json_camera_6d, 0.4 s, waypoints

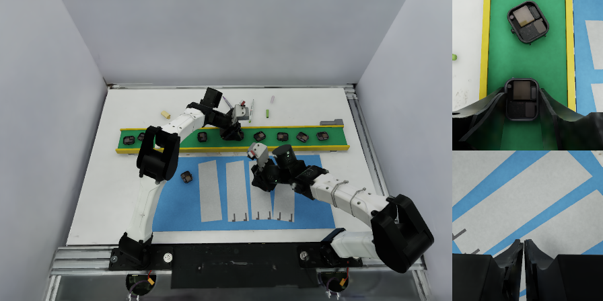R 100 107 950, -66 5 75, 55 -64 53, 0. L 53 -66 1099, 83 27 48, 2 86 -52, 36. Camera 962, -1 -52 -86
{"right": {"position": [0.100, 0.107, 0.950], "rotation": [-0.505, -0.766, -0.398, 0.552, -0.641, 0.533], "gripper": 0.000}, "left": {"position": [0.053, -0.066, 1.099], "rotation": [0.555, -0.439, -0.706, 0.018, 0.855, -0.518], "gripper": 0.036}}

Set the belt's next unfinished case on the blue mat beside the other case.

{"right": {"position": [0.100, 0.107, 0.950], "rotation": [-0.504, -0.766, -0.399, 0.553, -0.642, 0.531], "gripper": 0.000}, "left": {"position": [0.041, -0.095, 1.021], "rotation": [0.573, -0.486, -0.660, 0.097, 0.839, -0.535], "gripper": 0.030}}
